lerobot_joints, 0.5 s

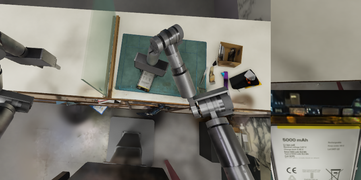R joints 160 -101 -119 -55 28 121 52, 495 -79 268, 0 -1 -100, -28 -96 1, 80. L joints -132 -70 118 -115 -52 134 -52, 461 409 356, 2 -3 -100, -1 -100 3, 80. Camera 250 -24 997, 20 1 -98, 8 -100 0
{"right_j1.pos": 159.9, "right_j2.pos": -101.0, "right_j3.pos": -119.4, "right_j4.pos": -55.2, "right_j5.pos": 27.8, "right_j6.pos": 120.8, "right_j7.pos": 52.3, "right_grip.pos": 100, "left_j1.pos": -132.2, "left_j2.pos": -70.2, "left_j3.pos": 118.0, "left_j4.pos": -114.6, "left_j5.pos": -51.5, "left_j6.pos": 134.0, "left_j7.pos": -51.8, "left_grip.pos": 100}

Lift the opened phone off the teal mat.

{"right_j1.pos": 159.1, "right_j2.pos": -101.7, "right_j3.pos": -117.5, "right_j4.pos": -55.3, "right_j5.pos": 25.3, "right_j6.pos": 120.8, "right_j7.pos": 51.0, "right_grip.pos": 33, "left_j1.pos": -132.2, "left_j2.pos": -70.2, "left_j3.pos": 118.0, "left_j4.pos": -114.6, "left_j5.pos": -51.5, "left_j6.pos": 134.0, "left_j7.pos": -51.8, "left_grip.pos": 100}
